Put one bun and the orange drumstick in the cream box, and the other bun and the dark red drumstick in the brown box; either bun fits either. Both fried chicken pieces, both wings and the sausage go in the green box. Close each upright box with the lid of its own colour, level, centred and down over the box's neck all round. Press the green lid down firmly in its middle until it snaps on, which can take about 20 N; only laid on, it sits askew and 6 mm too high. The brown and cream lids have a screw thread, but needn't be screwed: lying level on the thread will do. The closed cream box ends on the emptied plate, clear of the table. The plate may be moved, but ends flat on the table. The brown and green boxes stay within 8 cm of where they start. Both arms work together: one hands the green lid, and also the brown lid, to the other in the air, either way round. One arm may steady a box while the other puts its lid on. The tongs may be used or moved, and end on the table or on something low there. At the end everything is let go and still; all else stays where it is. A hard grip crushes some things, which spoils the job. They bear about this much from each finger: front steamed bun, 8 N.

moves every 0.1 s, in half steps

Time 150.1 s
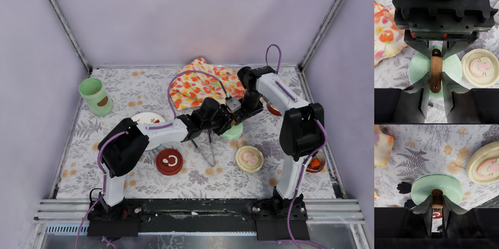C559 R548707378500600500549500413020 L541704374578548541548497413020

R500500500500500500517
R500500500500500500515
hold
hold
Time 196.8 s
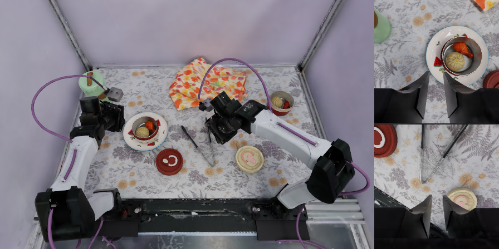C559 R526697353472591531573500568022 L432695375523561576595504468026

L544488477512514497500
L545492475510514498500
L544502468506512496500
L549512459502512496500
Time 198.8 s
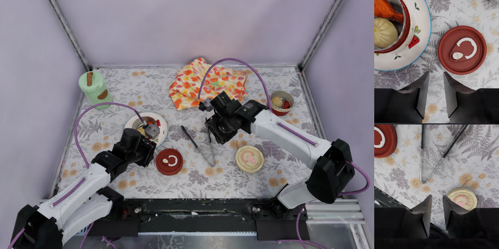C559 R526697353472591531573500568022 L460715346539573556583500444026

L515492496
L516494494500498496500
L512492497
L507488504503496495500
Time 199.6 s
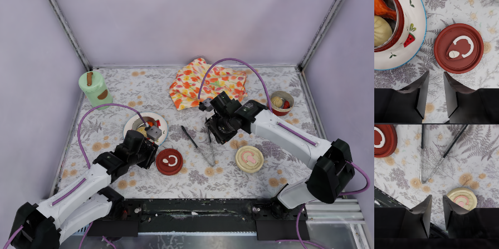C559 R526697353472591531573500568022 L461716344539574555582499443026

L505486507504498495500
L505486507504500495500
L505486507
L505488507
L505488507
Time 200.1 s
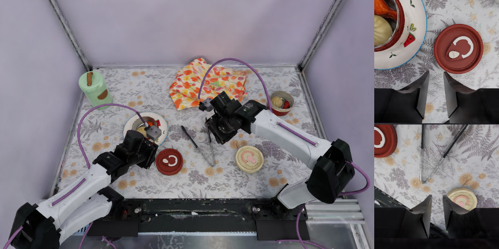C559 R526697353472591531573500568022 L461715344539574556583499444026

L505488507
L505490507
L504490506
L504490506
L504492506
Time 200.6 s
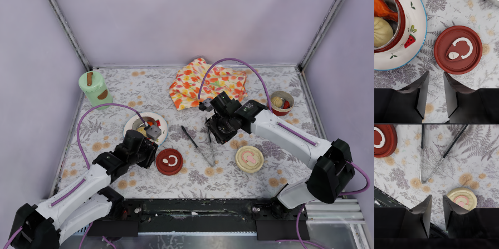C559 R526697353472591531573500568022 L461715345539573556583499444026

L502496505
hold
hold
hold
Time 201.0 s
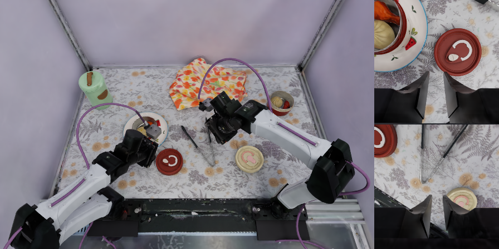C559 R526697353472591531573500568022 L462714346540572557583499444026

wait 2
L503508504
L505512509
L514528522
L520538532
L525548536502500501500
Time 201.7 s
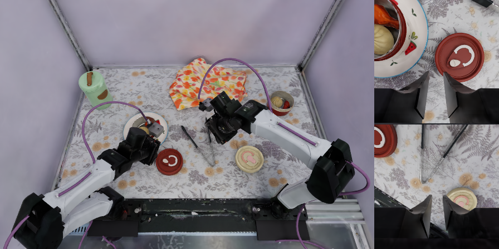C559 R526697353472591531573500568022 L464717349539573557583499444026

L523552536
L516550526
L511552514
L505546504
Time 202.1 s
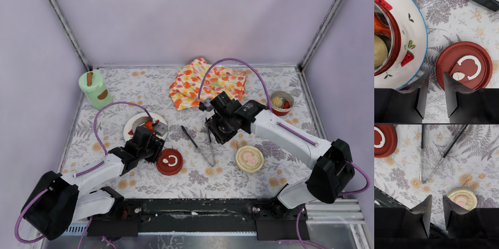C559 R526697353472591531573500568022 L466723353539572557583499444026

L503540499
L500530496
L499524493
L496520489
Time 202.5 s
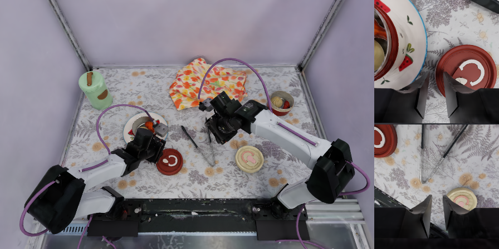C559 R526697353472591531573500568022 L467726355540570559583499444026

L495520487
L493522483494500504500
L491524482493500505500
L493522483493500505500
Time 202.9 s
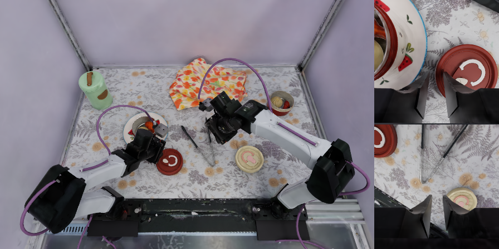C559 R526697353472591531573500568022 L467727354540571558583499444026

L495516488
L496508494496500503473
L496506494497500501473
L496506494497498501484
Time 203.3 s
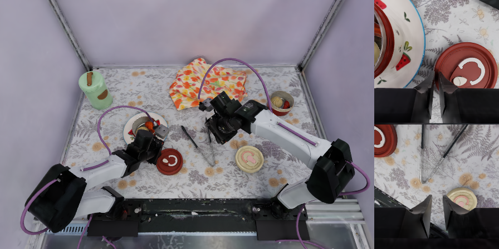C559 R526697353472591531573500568022 L467728354540571558583499444008

L495506493498500504493
L494506495496500503493
L494506495498498504493
R495498502500504500500 L496500498
R488498503500508500500 L499494502
R475498506498518499500 L500474504
R462498510498526499500 L503456508
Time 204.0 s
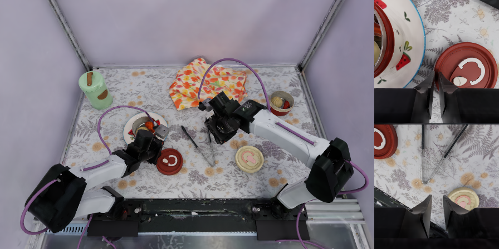C559 R524698353472591530576501565022 L467727354539572558583499444008

R447494512499534497500 L509426504
R445494513501542498500 L519402502501496498493
R461492512501536498500 L523402507504498495493
R465494512501538498500 L527398504505494494493
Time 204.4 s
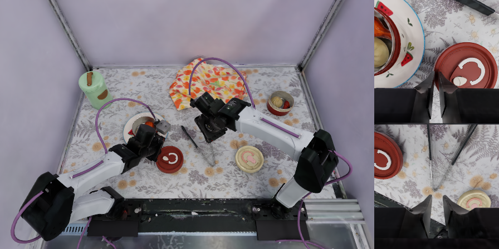C559 R516698354477592532584502554022 L468718353537573557583501444008

R468494511500540496500 L523400498503492495493
R463492511502538496500 L522402495502490496493
R457496510500542496500 L521390508505488494493
R457496510500546496500 L513390520505484494493
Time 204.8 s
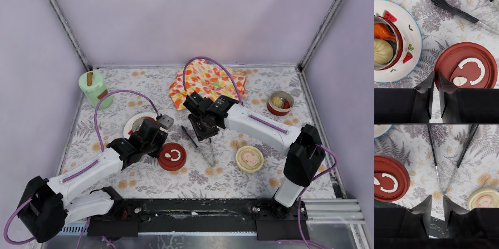C559 R509697356483592535592502540022 L471707352535574557585501447008

R471494510500538496500 L506416521505488494493
R470496507500538496500 L500448531505488494493
R471498504500538496500 L495482538503488495493
R477496506501532494500 L495488538503488495493
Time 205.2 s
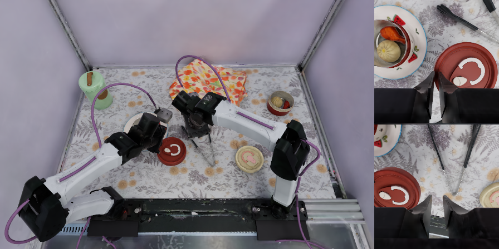C559 R502697357488593536597503525022 L470703354531575558587501452008

R481498502501528494500 L504492538505490494493
R493500501501522494500 L514490536509494491493
R496496505503520495500 L516492537512494490493
R494496504503516495500 L514494536512494490493
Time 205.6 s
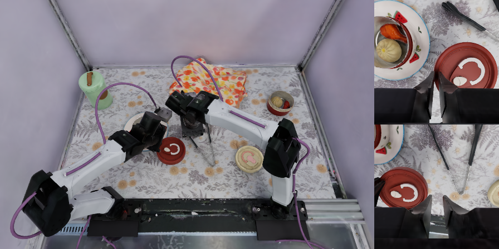C559 R499697357492593535599503516022 L470707356529577558589502454008

R496498505504514493500 L512494535512494490493
R496498503504512493500 L512490535512494488493
R497500501504512493500 L515488534512494488493
R496498503504512493500 L516488530512494488493
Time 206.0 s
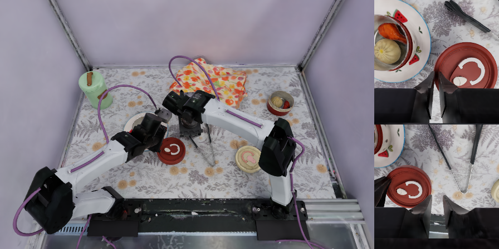C559 R498697357493593535599503512022 L469709357528577558589502455008

R496498503503512495500 L517488528512496490493
R500498504505508494500 L515484528512496490493
R505498503504506493500 L516480526512498490493
R505498503505504494500 L515476523512498490493
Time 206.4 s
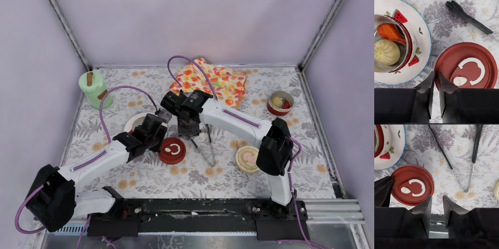C559 R496697357495594535600503508022 L470711358527576559590502456008

R505498503505504494500 L515474523512498490493
R505498503505504494500 L514476522509498491493
R504500502504502495500 L515476520509498491493
R503500504 L513476520509498491493
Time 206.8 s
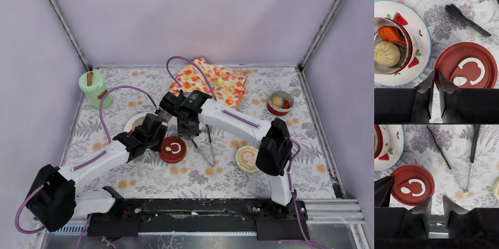C559 R497697357497593536600501507022 L470711359528575560590501456008

R503500504 L510478516508498493493
L507482512507500495493
L505486509
L504488506
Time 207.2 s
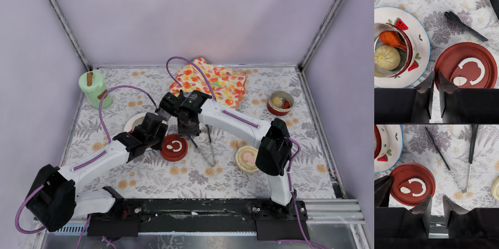C559 R497697357498593537600500507022 L471709360529573562590500457008

L503490504
L503492504
L502492501
L502494501
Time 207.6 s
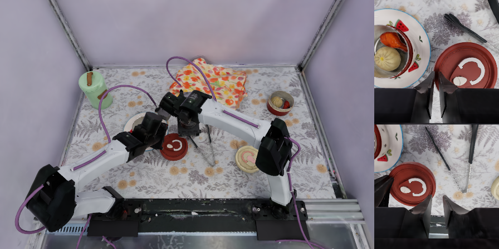C559 R497697357498593537600500507022 L472709361530572562590500457008

L500496500
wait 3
R499508497
R495516496
R493528492496500503500
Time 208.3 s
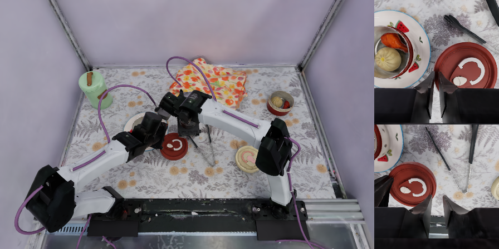C559 R497697358497593538600500507022 L472708361530572563590500457008

R492540489
R495538488
R493526488
R491514491
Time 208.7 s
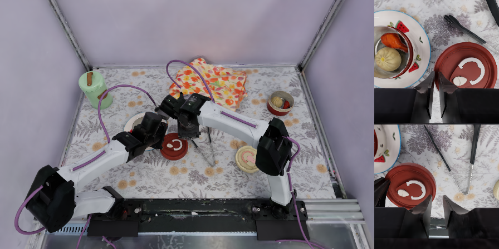C559 R497700357498593537600499506022 L472708361530572563590500457008

R492512489
R495512488
R496514489
R496510489
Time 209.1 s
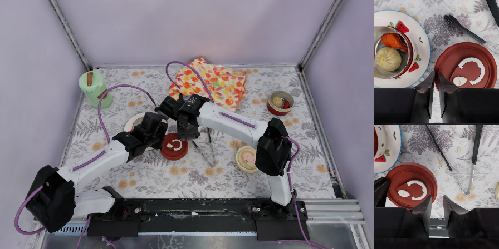C559 R496701357498593537600500507022 L472708361530572563590500457008

R497506492
R497500496
hold
hold
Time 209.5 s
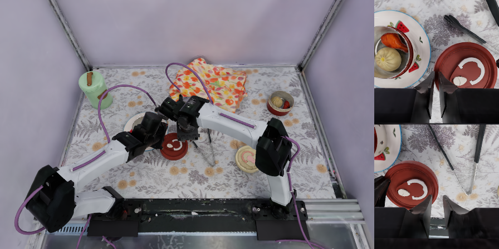C559 R496702356497593536600501507022 L472708361530572563590500457008

R502496501
R502496501
R502496501
R502496501
R502496501
R502496501
R502496501
R502496501
R502496501
R502496501
R502496501
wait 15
R504500502
R508500502502500501500
R517498502506500501500
R524500501511498501500
R529502505521496503500
